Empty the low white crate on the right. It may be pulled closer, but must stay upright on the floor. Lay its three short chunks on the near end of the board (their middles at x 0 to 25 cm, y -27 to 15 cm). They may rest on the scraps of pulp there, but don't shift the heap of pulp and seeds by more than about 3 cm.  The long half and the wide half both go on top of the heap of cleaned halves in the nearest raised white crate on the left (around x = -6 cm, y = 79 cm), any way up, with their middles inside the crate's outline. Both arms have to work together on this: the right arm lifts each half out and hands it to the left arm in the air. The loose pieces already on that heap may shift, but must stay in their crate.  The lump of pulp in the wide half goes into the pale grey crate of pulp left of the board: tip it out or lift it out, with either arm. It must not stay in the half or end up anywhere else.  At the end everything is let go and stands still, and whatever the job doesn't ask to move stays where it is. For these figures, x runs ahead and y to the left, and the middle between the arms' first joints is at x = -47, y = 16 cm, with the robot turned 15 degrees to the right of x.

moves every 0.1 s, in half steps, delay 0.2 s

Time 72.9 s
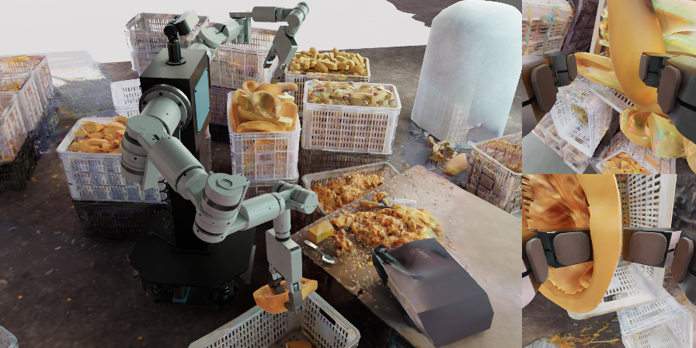C535 R521816507506598483547482414004e472682461 L512740839468586539532548418102e471660819

hold
hold
hold
hold
hold
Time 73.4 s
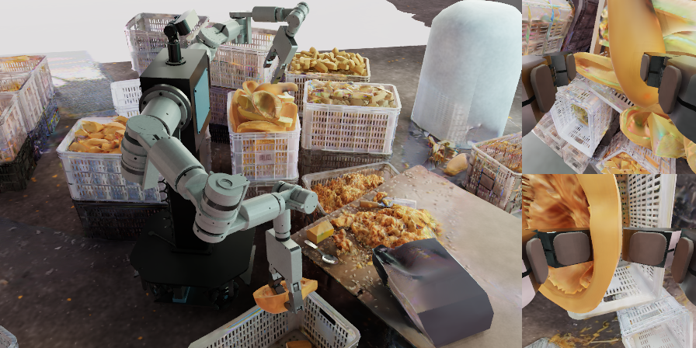C535 R521816507506598483547482413004e472682461 L512740839468586539532548418100e471660819

hold
hold
hold
hold
hold
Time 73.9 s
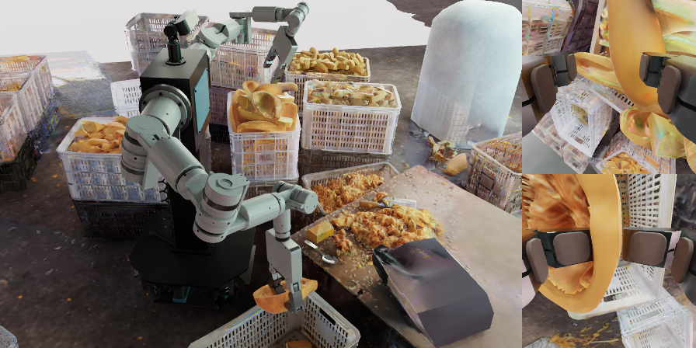C535 R521816507506598483547482414004e472682461 L512740839468586539532548418102e471660819

hold
hold
hold
hold
hold
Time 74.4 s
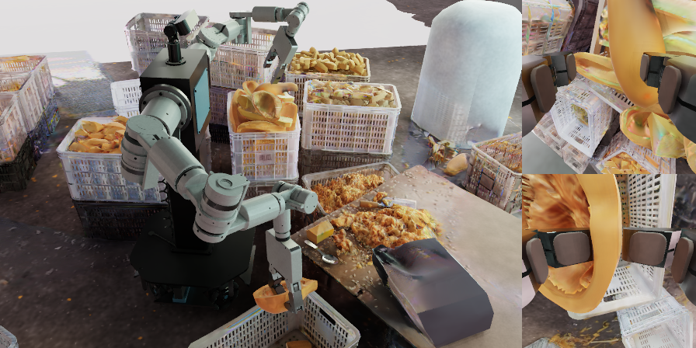C535 R521816507506598483547482413004e472682461 L512740839468586539532548418099e471660819

hold
hold
hold
hold
hold
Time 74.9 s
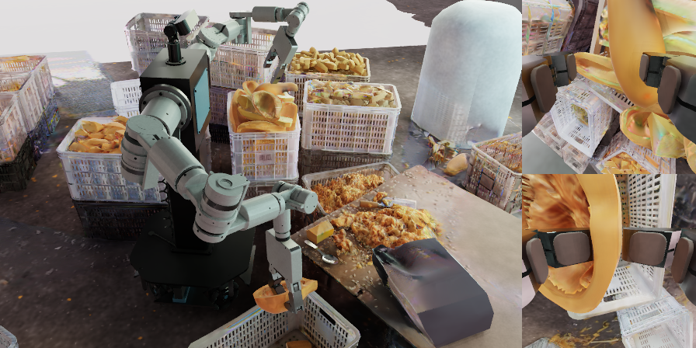C535 R521816507506598483547482413004e472682461 L512740839468586539532548418102e471660819

hold
hold
hold
hold
R511500511502496500497e507502505
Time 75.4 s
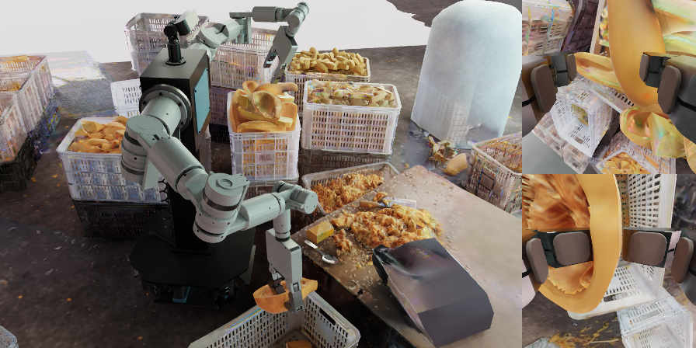C535 R521816507506598483547482413004e473682462 L512740839468586539532548418100e471660819

R545498544504488498497e527508525
R585494588505478493497e556518553
R614488635507470491497e574524581
R627480684509464491497e589526610
R625472723511458491497e590526632
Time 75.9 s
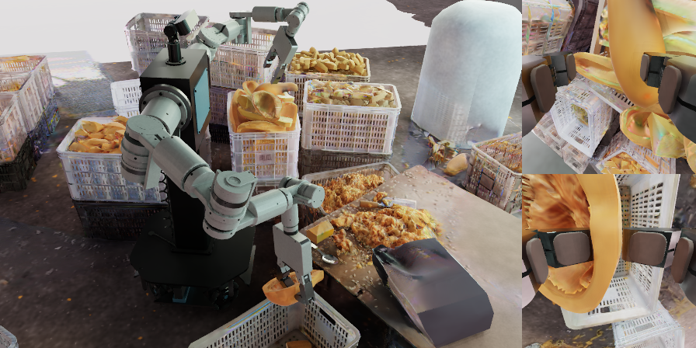C535 R537815524512599488558483421004e481684473 L512740839468586539532548418102e471660819

R607464749513456491497e581524647
R577462752513458493497e565520650
R548458759513458493497e550516654
R520460739512462495497e535512645
R500464705510468497497e521508627
